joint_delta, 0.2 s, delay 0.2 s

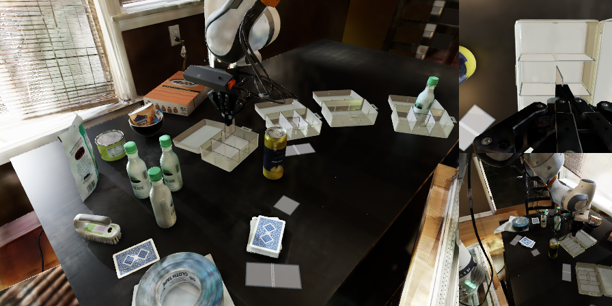R joints -12 36 6 -106 -6 141 88, 637 -72 121, -1 -1 -100, 100 1 -1, 1. Camera 195 495 546, 49 -63 -60, -80 -60 -3

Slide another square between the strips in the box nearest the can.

R501509499504500505503499
